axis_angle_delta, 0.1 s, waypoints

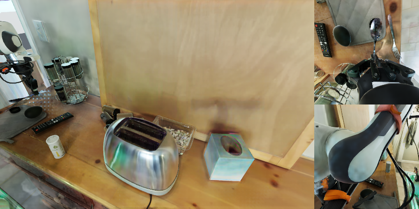R 443 363 68, -2 -15 -99, 13 98 -15, 10. Camera 81 -555 536, 74 34 -57, 45 -89 5

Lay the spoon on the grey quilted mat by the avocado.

position: -4.7 -2.1 1.3; rotation: 0.80 -0.01 -0.60 2.6; gripper: 0.0
